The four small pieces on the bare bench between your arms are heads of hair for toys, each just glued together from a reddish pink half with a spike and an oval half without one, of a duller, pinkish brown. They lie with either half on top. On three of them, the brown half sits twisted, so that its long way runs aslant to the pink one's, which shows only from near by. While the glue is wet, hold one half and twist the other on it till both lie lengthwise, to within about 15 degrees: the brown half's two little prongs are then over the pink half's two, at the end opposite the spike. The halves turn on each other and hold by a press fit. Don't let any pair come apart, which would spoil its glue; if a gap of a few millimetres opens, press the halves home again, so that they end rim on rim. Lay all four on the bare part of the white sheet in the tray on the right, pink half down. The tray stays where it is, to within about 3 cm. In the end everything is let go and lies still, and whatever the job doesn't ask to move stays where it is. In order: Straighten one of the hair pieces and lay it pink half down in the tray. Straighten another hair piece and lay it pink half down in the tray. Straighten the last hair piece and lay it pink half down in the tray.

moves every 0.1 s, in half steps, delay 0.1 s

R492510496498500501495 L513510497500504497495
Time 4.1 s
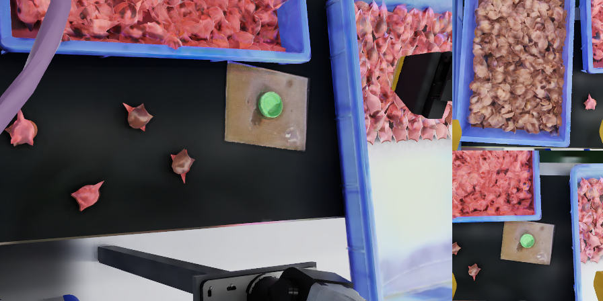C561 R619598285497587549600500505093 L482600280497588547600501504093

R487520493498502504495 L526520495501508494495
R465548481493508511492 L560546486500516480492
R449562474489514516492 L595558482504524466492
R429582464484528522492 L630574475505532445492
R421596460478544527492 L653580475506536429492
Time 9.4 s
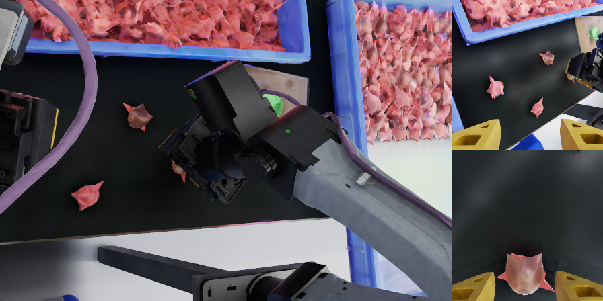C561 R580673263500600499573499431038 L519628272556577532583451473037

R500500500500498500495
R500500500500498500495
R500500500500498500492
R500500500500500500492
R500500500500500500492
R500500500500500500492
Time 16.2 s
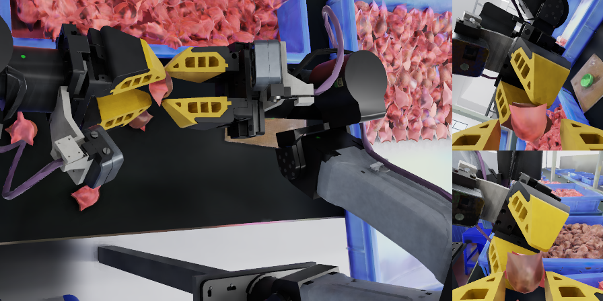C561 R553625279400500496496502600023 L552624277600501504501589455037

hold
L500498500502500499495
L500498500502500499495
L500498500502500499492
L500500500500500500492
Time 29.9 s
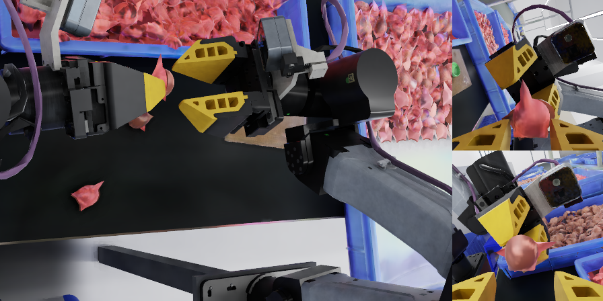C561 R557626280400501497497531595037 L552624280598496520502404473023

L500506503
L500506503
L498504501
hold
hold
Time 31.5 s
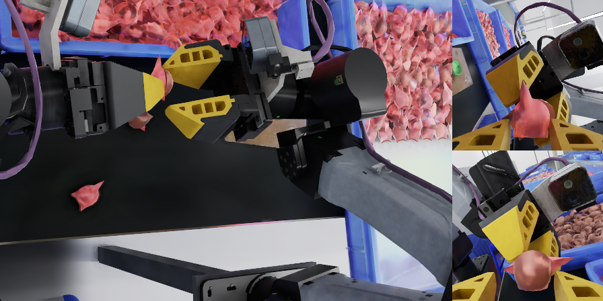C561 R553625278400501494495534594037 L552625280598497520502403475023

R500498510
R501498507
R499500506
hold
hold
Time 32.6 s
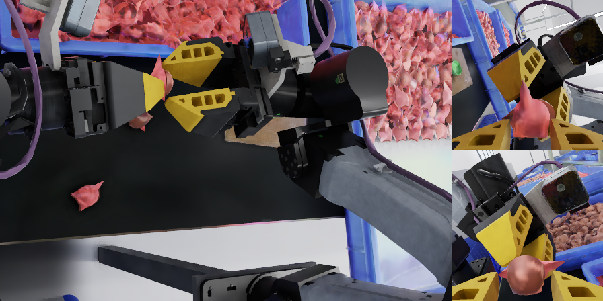C561 R553625280400501497497536593030 L552625280598497520502403475023

R500500500503500500492
R500500500503500500492
R502500499503498500492
R502500499503498500492
R502500499503498500495
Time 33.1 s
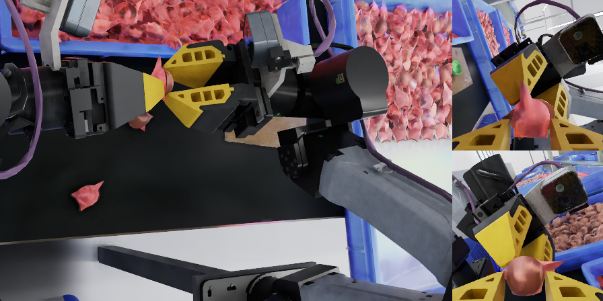C561 R553625280400501497498536593024 L552625280598497520502403474023

R502500499503498500506
R500500500480500500500
R498502501458500498500
R497502500426500496500
R497502500404500496500
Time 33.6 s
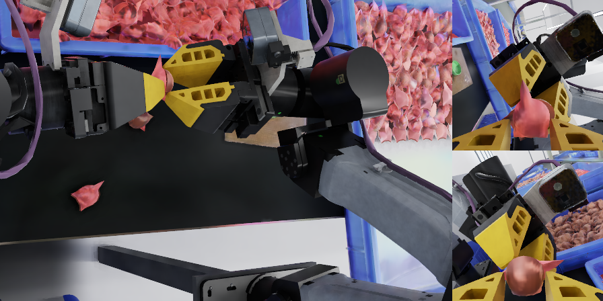C561 R553625280400501497498544590024 L552625280598497520502403474023

R497504500388498496500
R497504500381498496500
R497504500389498495500
R497502500398498496500
R497502500426498496500
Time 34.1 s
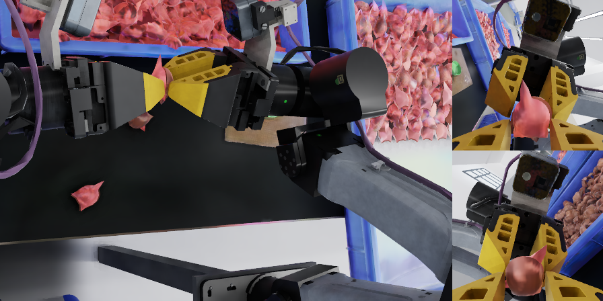C561 R553625280400501497499590544024 L552625280598497520502403474023

R497502500452498497500
R497502500473498498500
R496502498484498499500
R497502500487498500500
R497502500492498499500
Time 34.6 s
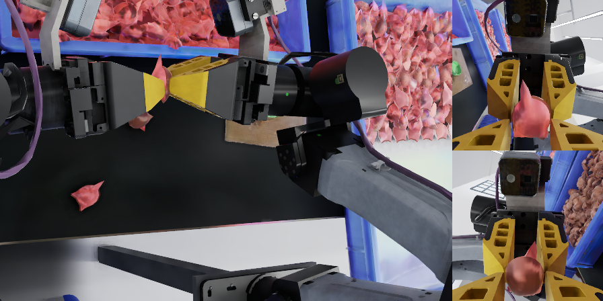C561 R553625279400501497500596528024 L552625280598497520502404474023

hold
hold
hold
hold
hold
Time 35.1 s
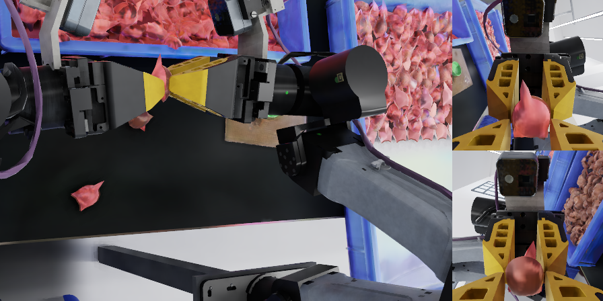C561 R553625280400501496500597526024 L552625280598497520502404474023

R498502497
hold
hold
L502502499500500500514
L502502499500500500514
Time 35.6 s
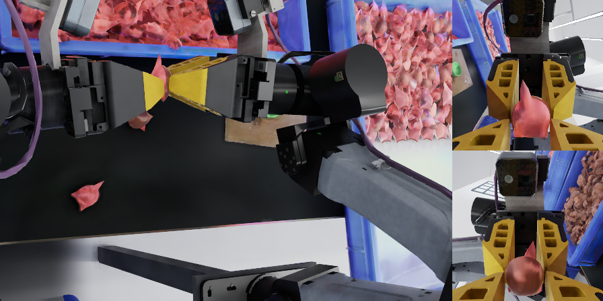C561 R553625280400501496500597525024 L551625280598497520502404474027

L500502500500500500509
R505502504
R506502505
R505502504
R520502502500508500500 L487502500500496500500
R534502504500514500500 L473502498500490500500
R576506500496536498500 L450522481499470508500
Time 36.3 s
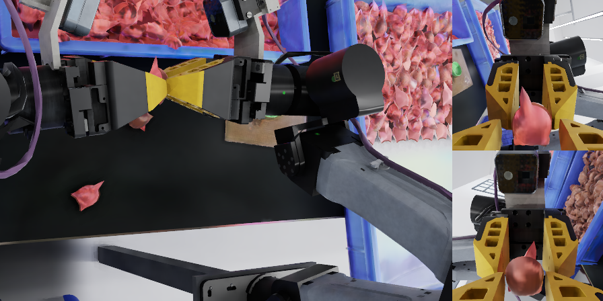C561 R553625279400501496500597525024 L551625280598497521502403474036

R608508489495556496500 L429536464499450518500
R640514475491584492500 L453564443500452556500
R656524473487604487500 L485596438497462588500
R661544466475616481500 L506628442488486615500
R659564467461622479500 L515654435481506639500
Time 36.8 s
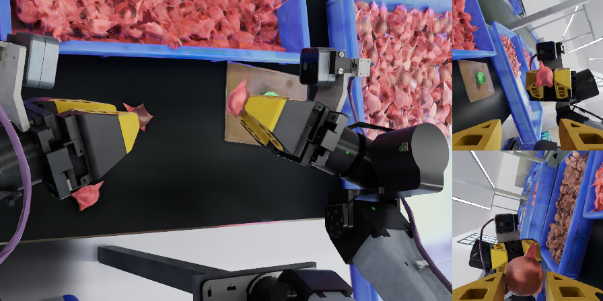C561 R577622275409503542514596523024 L544627272591509541523407470036

R657588464441622480500 L508644433491530654500
R662610458424626483500 L498630426501552661500
R676612447410626482500 L485624428507572656500
R684594430408622476500 L468620433508580643500
R677592418398600476500 L455614446508584628500
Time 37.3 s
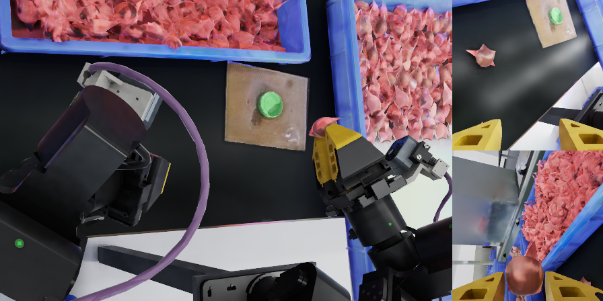C561 R610628270469529591531593480024 L553646262565572523573447457036

R665596415390576482500 L460590455512592613500
R663590414387552489500 L468572472510588594500
R667574411390534489500 L470566481507582581500
R667562411397516491500 L468552492507558558500
R663556414402502495500 L472542496503538540500
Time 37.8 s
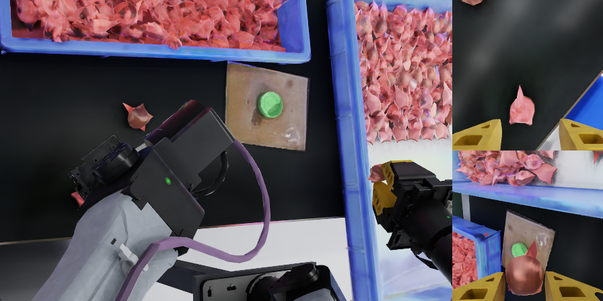C561 R648642257509586550508549413024 L551666254514599503555495417036

R641582421412488500500 L477520500503522523500
R618606426420480504500 L484508499501512514500
R571618442438476505500 L490502497500508510500
R544614458454476500500 L492500496499506508500
R529578475475482494500 L494500495498504507500
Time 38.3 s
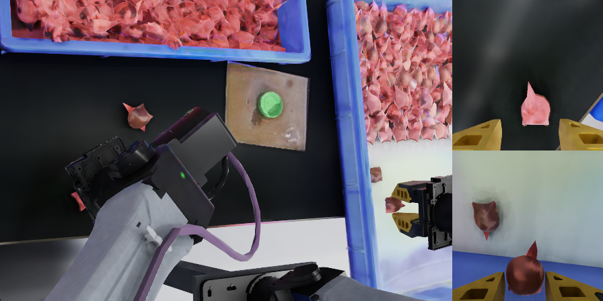C561 R668662247498600506515507401024 L550668255507600505549501413036

R516558482484488492500 L494500495498504507500
R506544485491494495500 L494500495498502507500
R499536486492496496500 L495500496496502505500
R495528486494498499500 L496498498
R493522488493498501500
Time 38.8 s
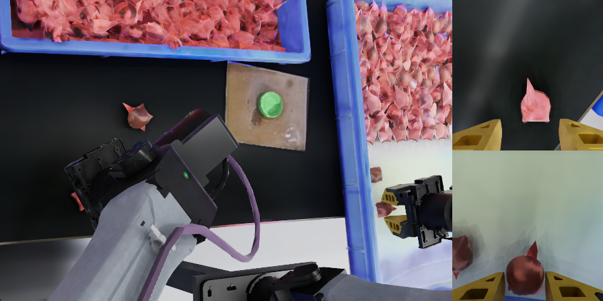C561 R671669247501600503520503402024 L549668254505600504547501412036

R492518486493500501500
R489518486492500503500
R488518484492500503500
R488518484492500503500
R489516486492500503500
